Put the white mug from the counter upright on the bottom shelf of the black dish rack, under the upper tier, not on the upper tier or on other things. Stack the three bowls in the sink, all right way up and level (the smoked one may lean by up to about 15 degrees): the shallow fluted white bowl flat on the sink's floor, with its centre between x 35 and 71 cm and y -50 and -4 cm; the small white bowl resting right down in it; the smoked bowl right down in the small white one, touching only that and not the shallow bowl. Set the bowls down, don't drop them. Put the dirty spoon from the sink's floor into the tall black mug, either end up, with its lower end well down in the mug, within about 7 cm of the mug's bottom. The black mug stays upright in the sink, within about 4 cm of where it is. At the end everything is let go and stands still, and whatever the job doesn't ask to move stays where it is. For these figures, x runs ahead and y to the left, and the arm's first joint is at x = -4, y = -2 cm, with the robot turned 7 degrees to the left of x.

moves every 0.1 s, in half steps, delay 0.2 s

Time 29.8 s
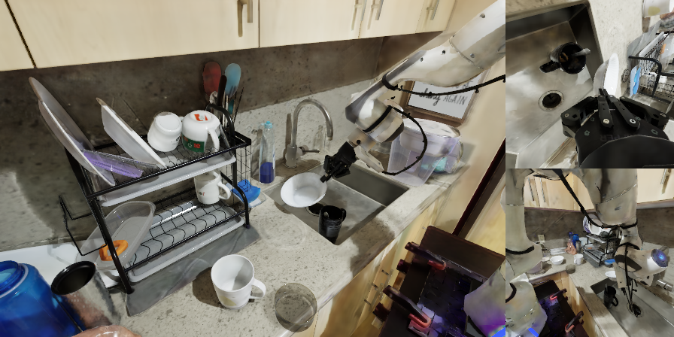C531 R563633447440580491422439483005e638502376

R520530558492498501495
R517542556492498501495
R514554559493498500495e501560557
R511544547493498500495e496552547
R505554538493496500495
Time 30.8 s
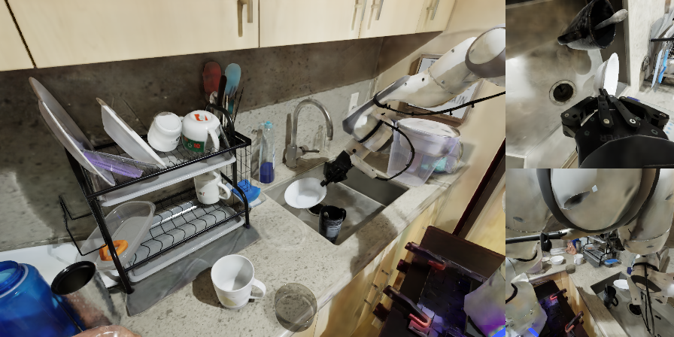C531 R570655466439579489423438485005e640522394

R496580509
R494566508
R495570507
R497568505
R498554506
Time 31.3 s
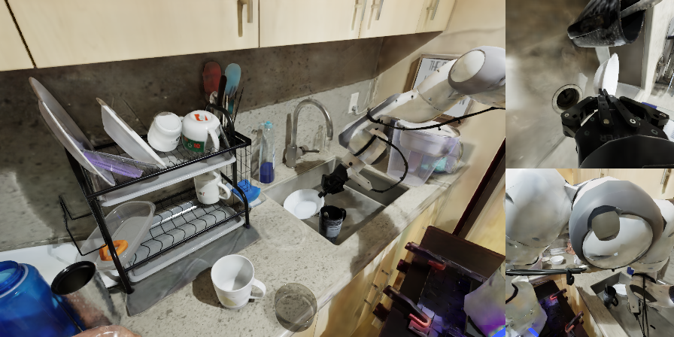C531 R569668466439578488423438486005e640532400

R498546506
R499540509
R500522510
R501530506
R500536503
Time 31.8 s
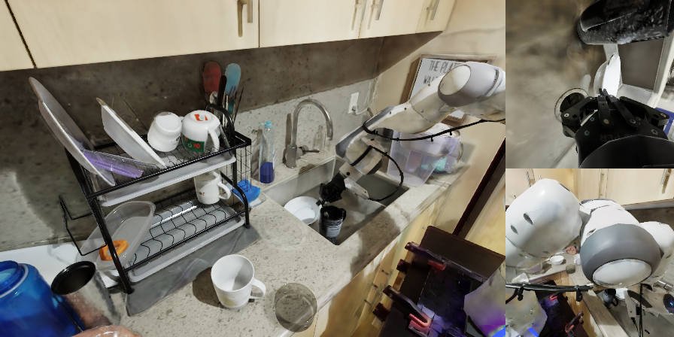C531 R569679466439578488423437486005e640540403

R502540501
R501536498
R502536497
R502536497501496496493
R503536495502496494493
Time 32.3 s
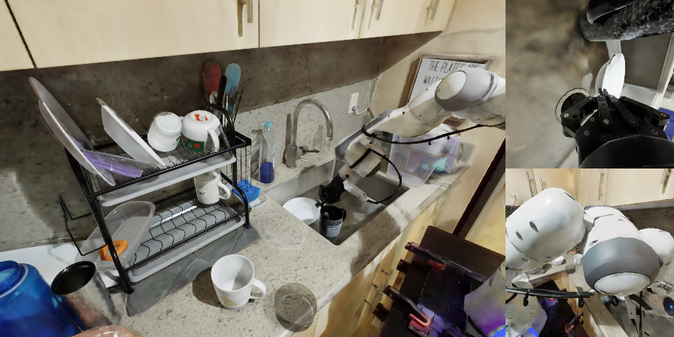C531 R568682467438577488424437486006e640543404

R503536495502496494493
R503536495502496494493
R503532495501496496493
R504526498501496496492
R504520498501496496492
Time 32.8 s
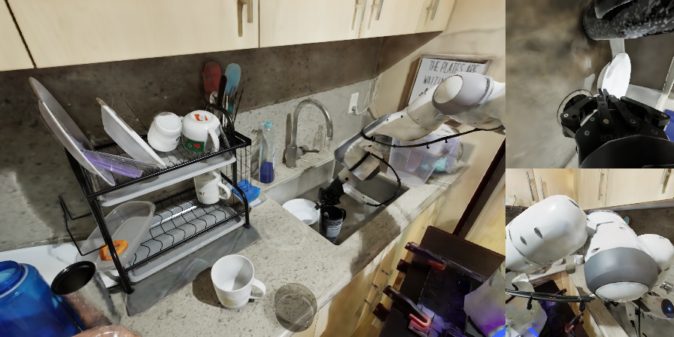C531 R568686466438577489424437486008e640546405

R504516498502494494492
R505514496502494494492
R505514496502494494492
R505514496502496494492
R505514496499496494492
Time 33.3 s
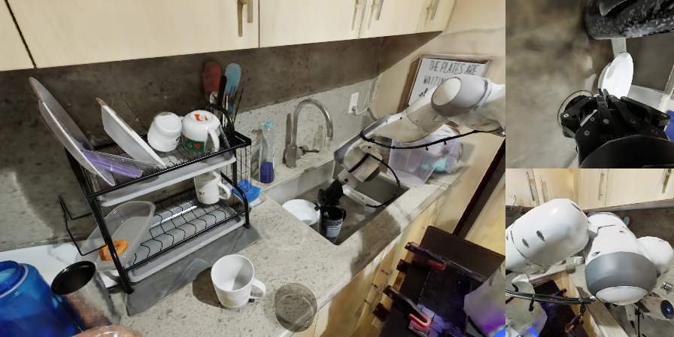C531 R568687467438577489424436486008e640547405

R506514495
R506512495
R506512495
R506512495
R506510495
R506510495
R506508495
R506508495
R506508495
R506508495499498494524
R506508495499498494524
R506508495498498496523
R500498500498500499513
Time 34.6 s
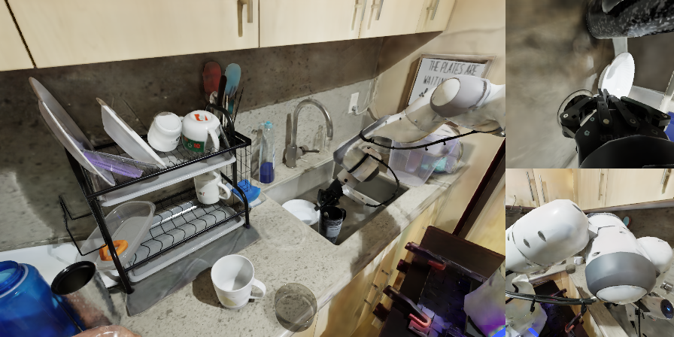C531 R569689466439579488423438484018e639548406

R498488506
R499486509
R499488504
R500490500
R500490497
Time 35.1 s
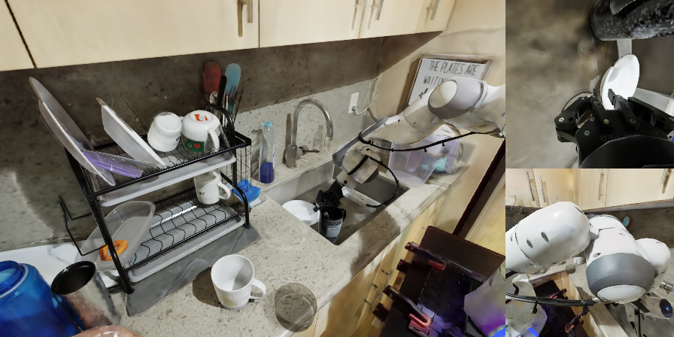C531 R569690466440579488422439484032e638549406

R498490496
R498492496
R499492494
R514476498
R527458500
R537428499
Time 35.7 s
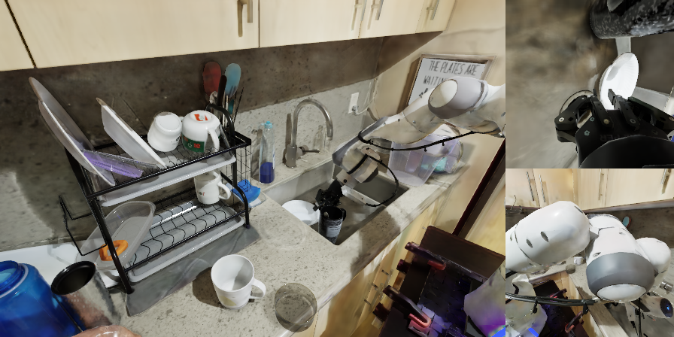C531 R569688467440579488422439484032e639547405

R542402496
R535376488498496499500
R529358479498492496500
R512346459499488494500
R498344444499488492500
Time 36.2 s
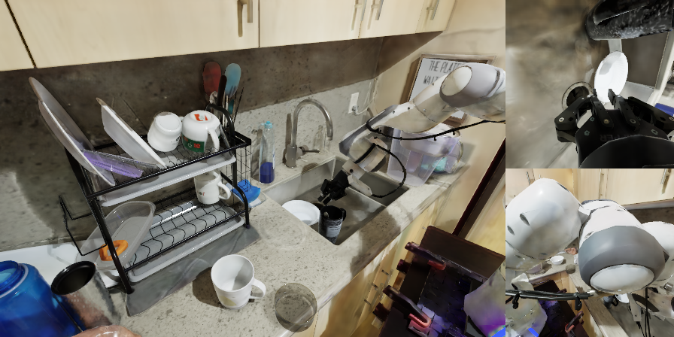C531 R574675470439579488423438484032e641538402

R483350424500488490500
R472358411501488488500
R462372395502490487500
R455382387502490484500
R448396377503490485500
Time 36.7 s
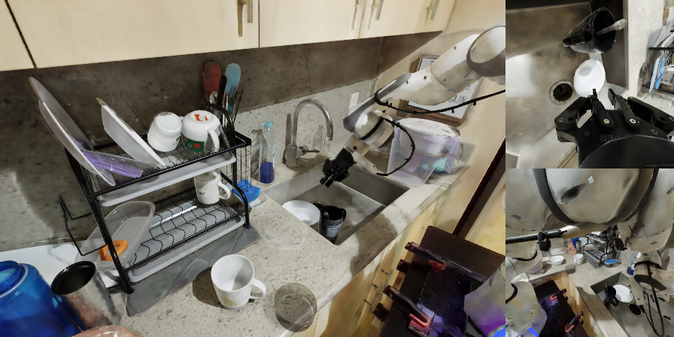C531 R570647463442580485423440478032e640517390

R444406372503488485500
R450426381504490488500
R456444393504490491500
R462456405503492492500
R474470433503496495500
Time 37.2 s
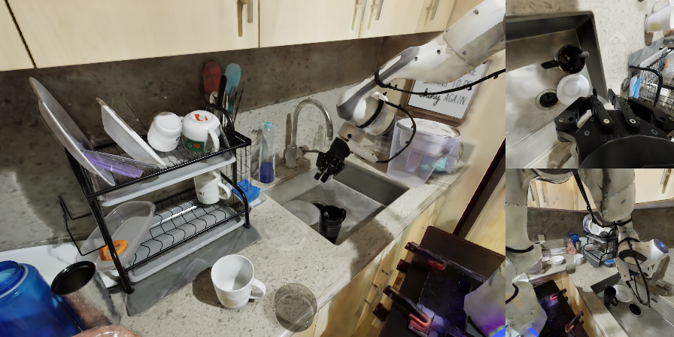C531 R558629442451585482420447471032e633500373

R471476433502494497500
R467478430504492498500
R458480421504490498500
R463482435503494500500
R463484432504492498500
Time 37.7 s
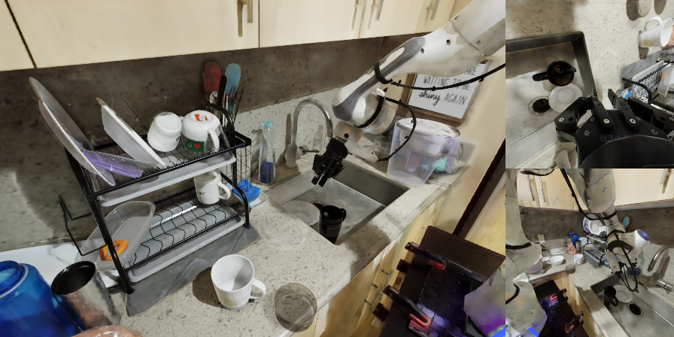C531 R551625426457588479420452464032e629494362

R462488429506492499500
R459490419506490499500
R465492436504492501500
R465494436507492500500
R464496433507492500500
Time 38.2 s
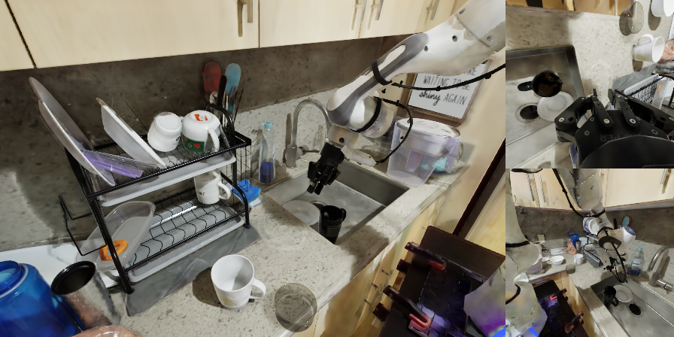C531 R546623413460589476422454459032e626491356

R460498425507490500500
R465498438506492502500
R465500436506492502500
R464500433506492502500
R460502422506490502500
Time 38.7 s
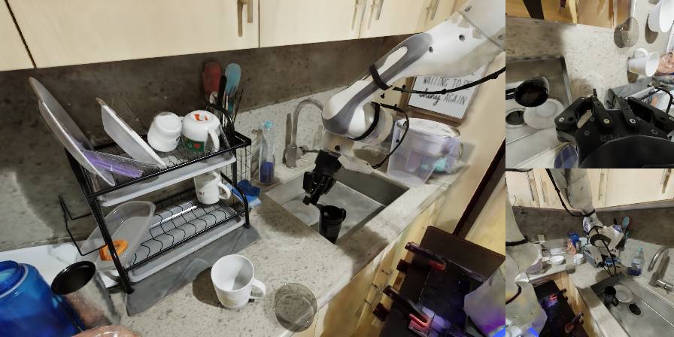C531 R539624399464590474425456451032e624490349

R465502438506492502500
R465502436505492503500
R463502432505492503500
R460504422505492503500
R465502436505494503500
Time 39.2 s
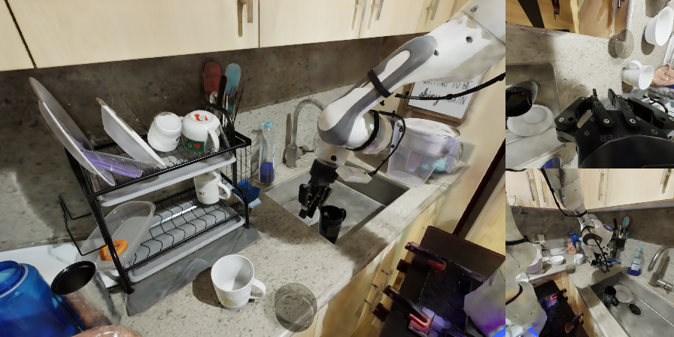C531 R535625386467590472428457446032e622489346

R464500433505494503500
R464500430505494503500
R460502422504492505500
R465500436504494505500
R464500433504494505500
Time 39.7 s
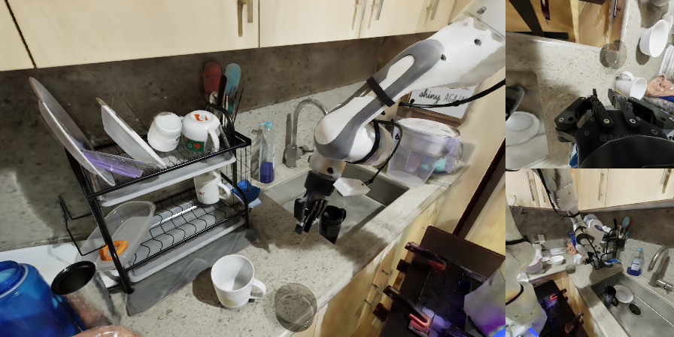C531 R529626372470590470432457441032e620489342

R464500430504496505500
R458500421504494505500
R463498435502496504500
R463498432501496506500
R461500428501496506500
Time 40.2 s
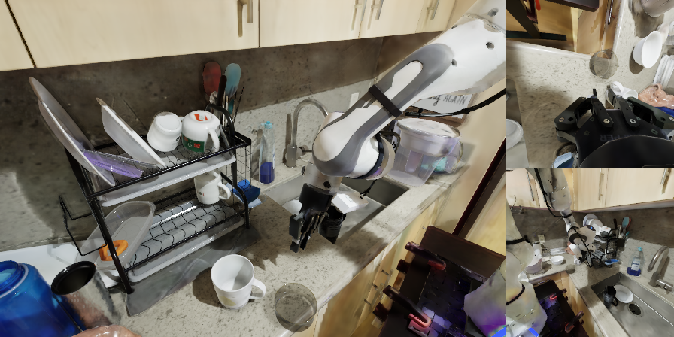C531 R524627357472591469436458436032e618489339

R457502418500496507500
R461502431500498507500
R459502427498498506500
R457504423498498506500
R451504414495496507500
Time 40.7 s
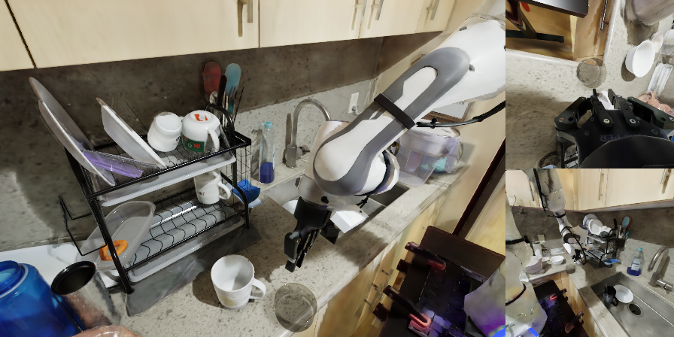C531 R520627345473591468439458433032e617489337

R456504427495496507500
R454504426495496507500e471512516
R451502424495496507500e467514518
R444502413495494507500
R449502430495496507500
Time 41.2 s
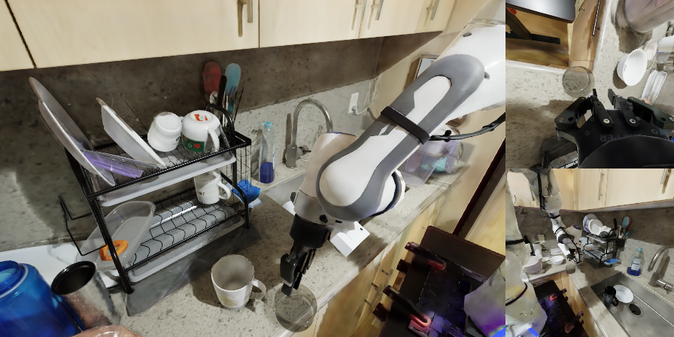C531 R516628331473590467441457431032e614489338

R449506430497496505500
R450510435497494505500
R450512435497494505500
R452512439497494505500
R458512453497496505500
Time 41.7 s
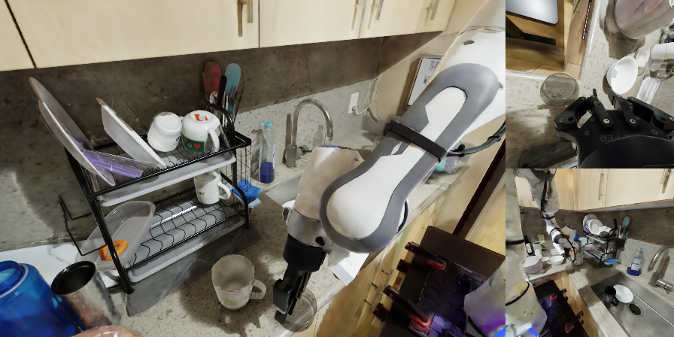C531 R511629316474590465445456429032e610491339

R459514464497496505500
R464516472497496505500
R465516477498496503500
R466516478
R468514480498496503500
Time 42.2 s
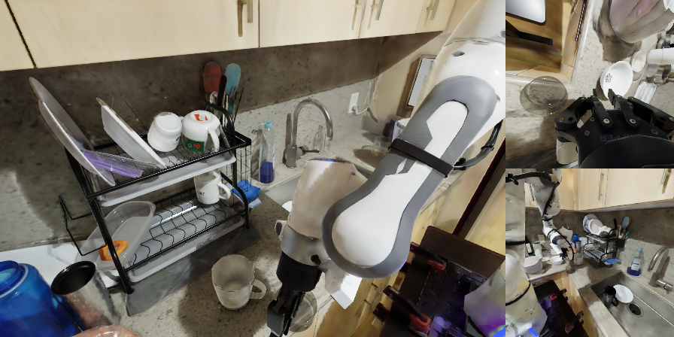C531 R508631309475590464448456427032e605493340

R468514480
R468514480498496503500
R470512484
R472510488
R474506491
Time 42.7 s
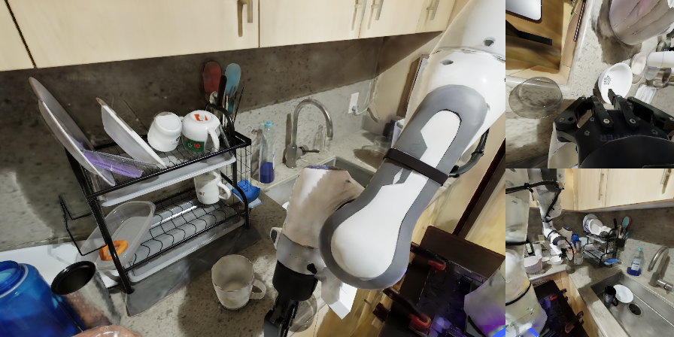C531 R507633306476590463450456426032e602495342

R476504495
R476504495
R478504497
R481504496
R487504498
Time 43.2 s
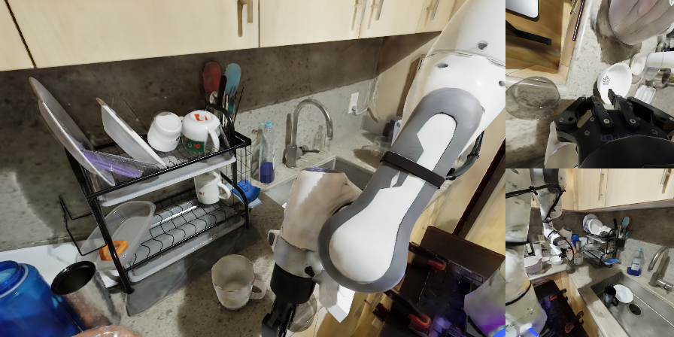C531 R505633305476590462450455425032e601496342

R491502499
hold
hold
hold
hold
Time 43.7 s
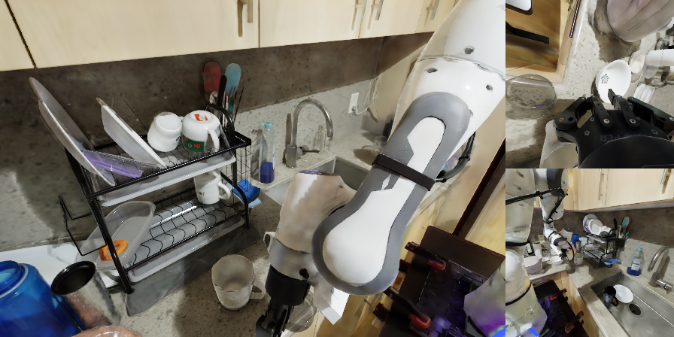C531 R503634305475589462451454426032e599497343

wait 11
R504500501
R504502501
R506502499
R505518493
R501534488
R494550481
R487566474
R481570472
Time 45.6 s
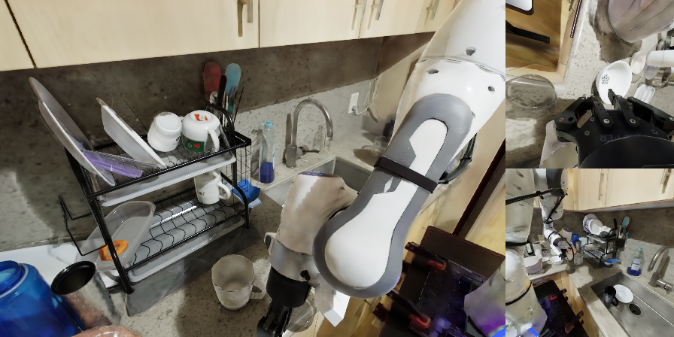C531 R504635304475589463451455425032e598498343

R476570471
R472556478
R471544482
R474528489
R477520494
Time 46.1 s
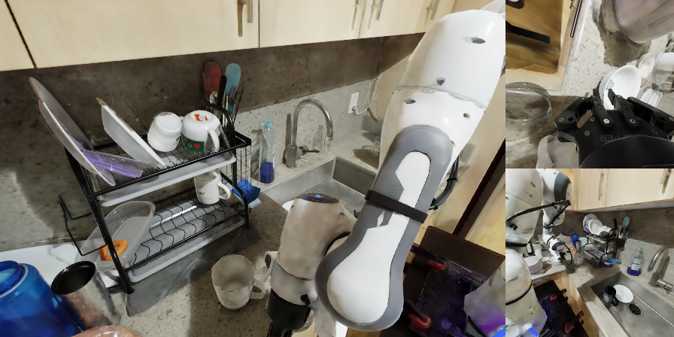C531 R503644300476590463451456424032e591503344

R481514496497502500468
R483512496497502500468
R483510496497502500471
R486510495497502500481
R488512496497502500492
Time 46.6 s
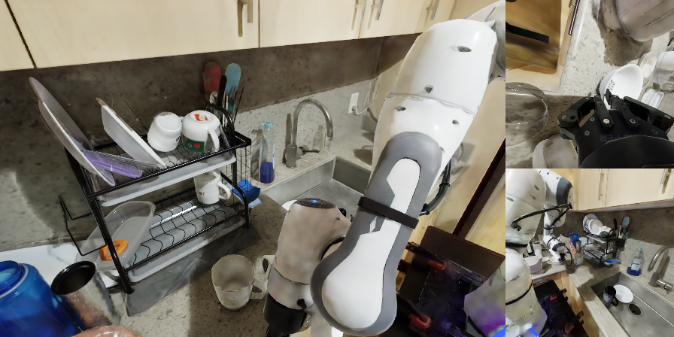C531 R502646300475590463451456425013e589505345

R497516498498500499493
R501518498498500499493
R501518498498500499493
R503516500
R504516501
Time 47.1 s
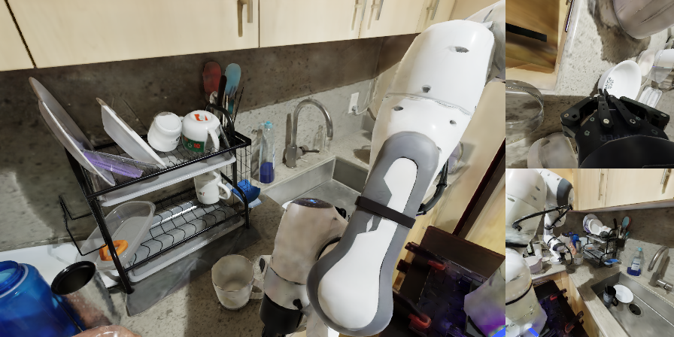C531 R500645299474589463451455425006e588505345

R504516501
R504516501
R504494501
R504470501498502499493
R509432521500512497493
R515396545500522497493
R530374578500528497494
R551366605502530497495
R554400583503520495495
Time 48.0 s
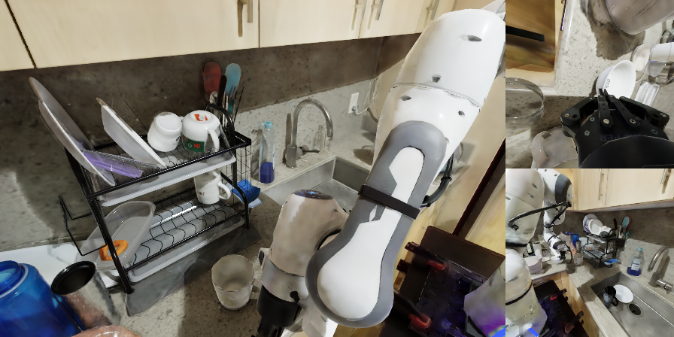C531 R498639302472589463447453429005e592502344

R571410587506520495495
R580414588505522496495
R585422587504526498495
R588430587506526499495
R588440580506526499495
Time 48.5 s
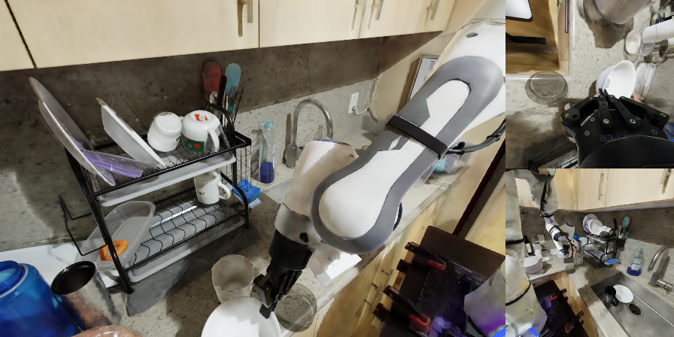C531 R503622318467589468434454441005e611491335

R574456555506518499495
R570466560504516501495
R567474565502518501495
R569478576500520503495
R558482563499514502495
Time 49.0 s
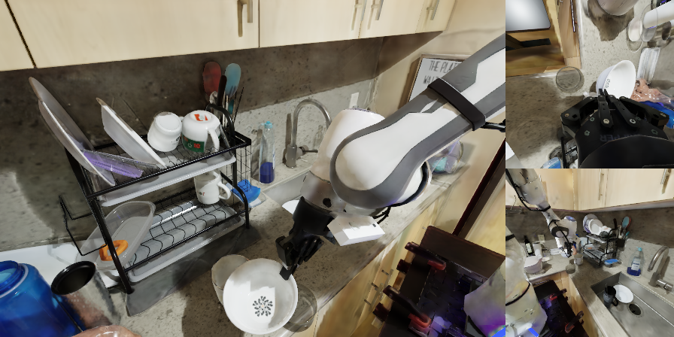C531 R514614332463590475425456451005e625486319

R554484565500512503495
R552486569499512502495
R554486575498514503495
R545488561498510503495
R544490563499508504495
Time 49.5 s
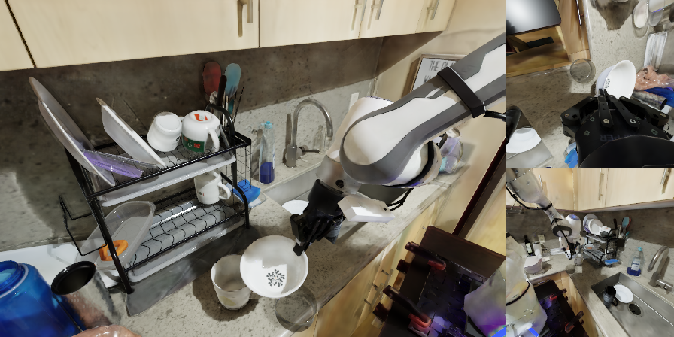C531 R523612347461590481419457460005e631486313

R541492566499508504495
R544492576498510503495
R539492562498506503495
R540494565498506503495
R540494568499504502495
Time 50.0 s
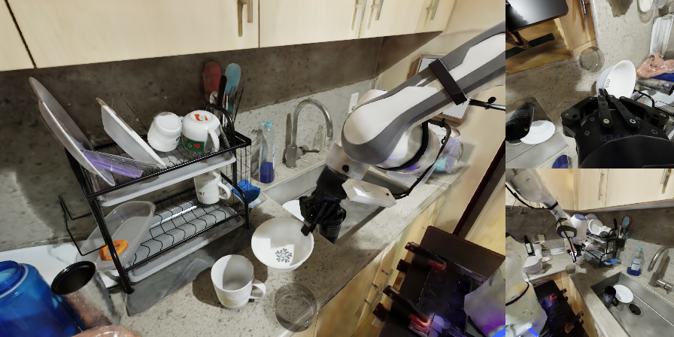C531 R529611360459590484417456466005e632486314

R542496576499506502495
R536498563
R534500566499502502495
R532502569497502500495
R531502581497502500495
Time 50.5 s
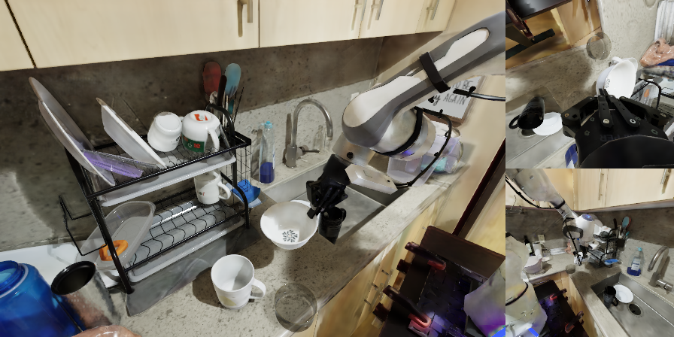C531 R535611374458590487415456472005e631486316

R521502567
R519502570495502504495
R517504573495502504495
R520504583497502505495
R516504568
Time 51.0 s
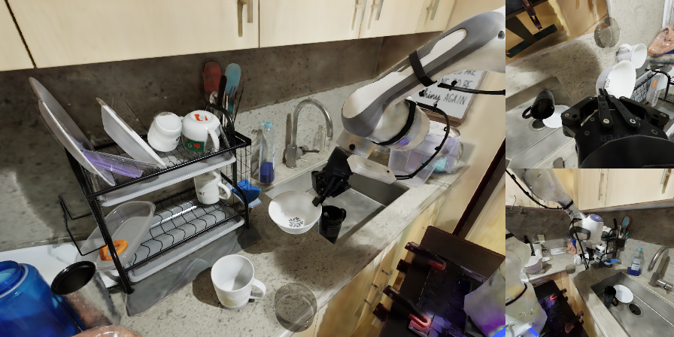C531 R542612389458590490413456477005e629486322

R515506572498500503495
R517508576498500503495
R519510584498502503495
R515508572
R514512576498502503495
